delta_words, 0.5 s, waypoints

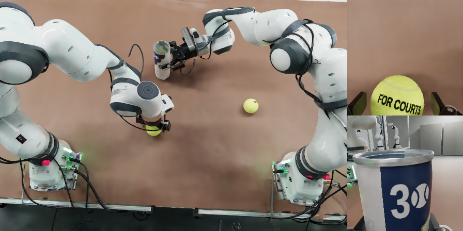R -48 1001 723, -94 17 -30, -30 2 95, 74. L -69 1093 419, 1 100 0, 97 0 -26, 85. Camera 1124, 1 91 40, 100 -2 0

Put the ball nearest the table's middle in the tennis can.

R close 40 L left 3 up 2 near 1 tipleft 1 close 43
